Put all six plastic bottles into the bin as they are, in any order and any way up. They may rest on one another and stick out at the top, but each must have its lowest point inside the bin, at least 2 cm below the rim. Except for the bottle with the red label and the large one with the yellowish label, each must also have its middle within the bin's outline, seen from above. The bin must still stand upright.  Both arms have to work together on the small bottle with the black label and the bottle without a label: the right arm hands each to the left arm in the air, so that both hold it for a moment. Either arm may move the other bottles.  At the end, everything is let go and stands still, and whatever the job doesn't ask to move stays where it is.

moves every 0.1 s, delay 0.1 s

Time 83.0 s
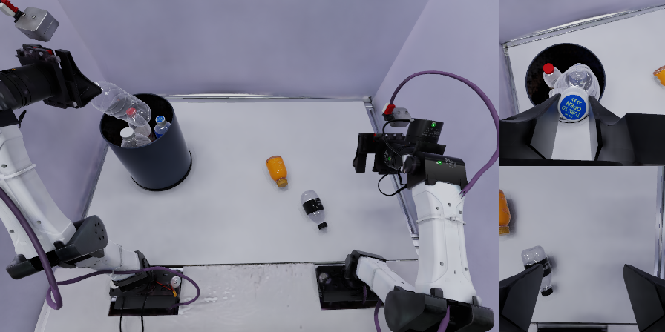C558 R582653348497571570600501504087 L414596360530539587595496469028

L502502500
L502503501
L501503501
L500503501
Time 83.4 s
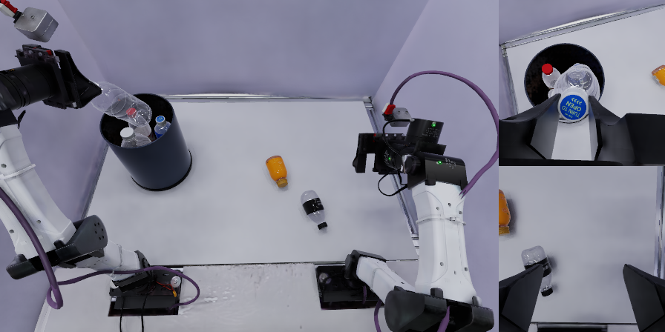C558 R582653348497571570600501504087 L414596359531539587595496468028

hold
L501498499
L501497499
L501497499
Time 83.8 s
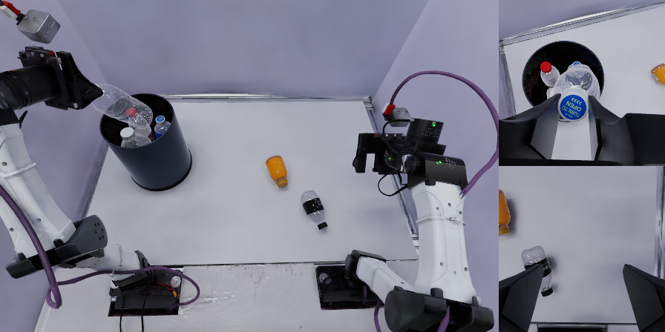C558 R582653348497571570600501504087 L414597360531540586595495468028

L501496499
L501496499
L500496499
L500497500
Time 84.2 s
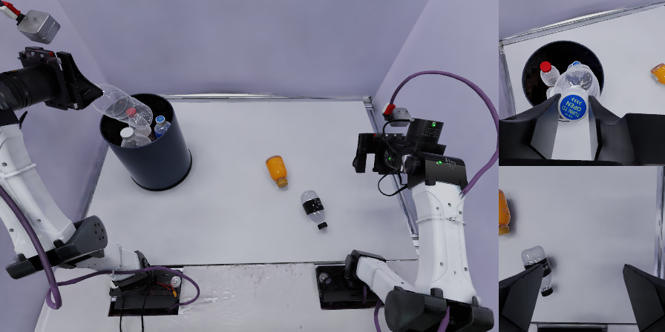C558 R582653348497571570600501504087 L414597360531540586595495468028

L499498501
L500498501
hold
hold
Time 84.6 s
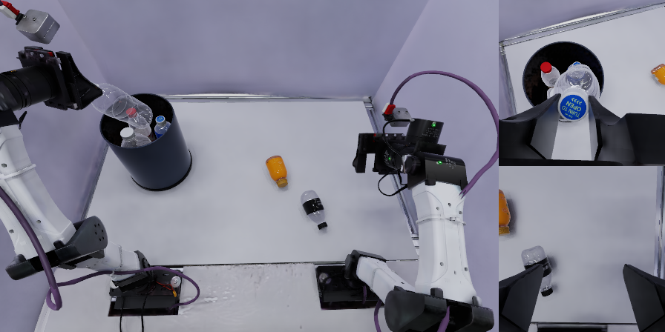C558 R582653348497571570600501504087 L414597359531540586595495468028

hold
L507492495503503502490
L515486489505507503490
L514501499501510506490
L511518509496514509490
L505541520489514508490
L499555528484513507490
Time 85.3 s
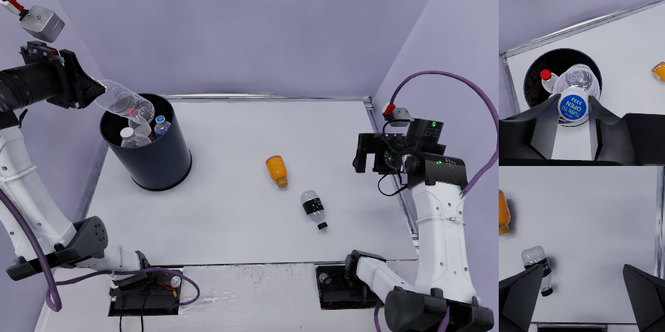C558 R582653348497571570600501504087 L417594359534537586593501463028

L499561529483512505490
L503563525482513504490
L505562521483513504490
L507558519484514504490
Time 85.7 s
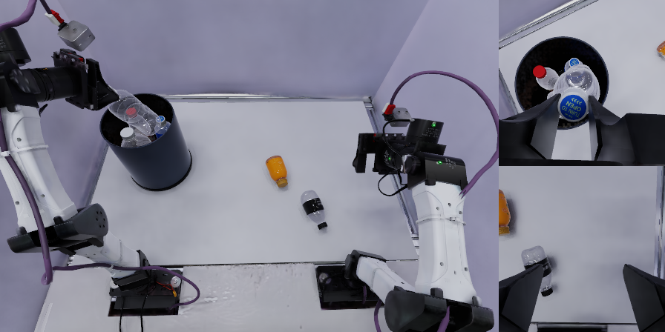C558 R582653348497571570600501504087 L417608367541549577588501452028

L508558515484514504490
L508558512484514504490
L509559508485514504490
L509558505485515504490
